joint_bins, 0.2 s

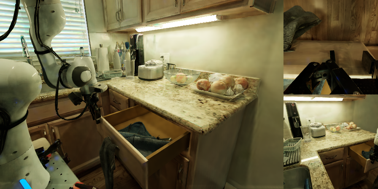R joints 43 5 -18 -160 -3 167 39, 354 153 -72, 5 -3 -100, 20 98 -2, 51. Camera 14 -487 318, 71 62 -34, 65 -76 -2

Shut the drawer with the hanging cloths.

130 138 120 134 119 140 134 148
